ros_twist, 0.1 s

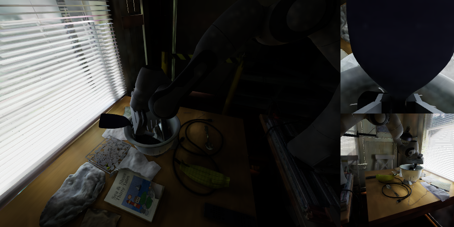R 756 91 162, 32 21 -92, 54 -84 0, 14. Camera 484 485 607, 19 -75 -63, -97 -26 1

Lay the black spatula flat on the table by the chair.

twist: {linear: {x: 0.057, y: 0.043, z: 0.097}, angular: {x: 0.19, y: -0.26, z: 0.00}}
gripper: {position: 0.000}
